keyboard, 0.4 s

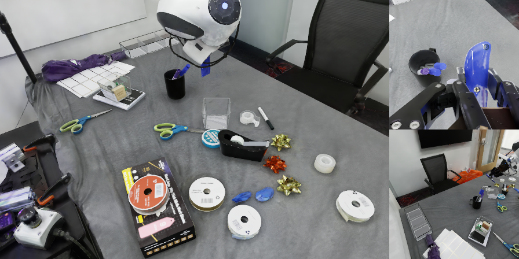R 10 370 810, -12 61 79, 99 4 11, 32. Camera 629, -4 67 74, 100 6 0

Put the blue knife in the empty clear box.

> d6 f58 s15 i3 j1 x32
